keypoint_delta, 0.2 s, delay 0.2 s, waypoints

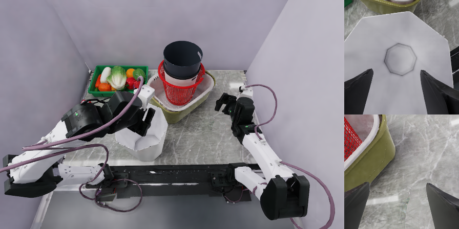R 294 667 471, 4 33 94, 97 21 -11, 90. L -108 531 294, 35 69 63, 85 4 -52, 75. Camera 864, 2 86 51, 100 -2 0

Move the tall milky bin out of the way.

R500500500 L529496457479506516486502497
